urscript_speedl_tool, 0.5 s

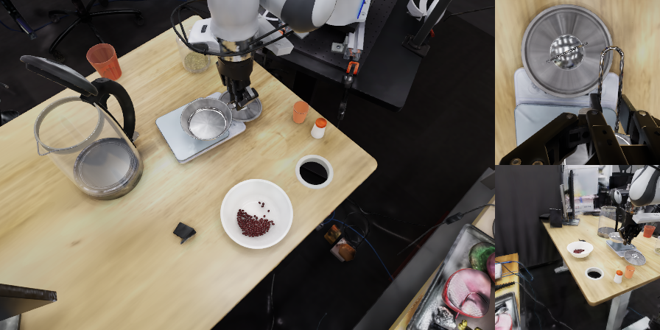R -25 616 480, 0 100 -1, 57 -1 -82, 23. Camera 715, 0 89 45, 100 0 0

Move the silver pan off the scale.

speedl(in_tool([0.048, 0.105, -0.003, 0.00, 0.01, 0.23]), a=5)
rq_move(255)
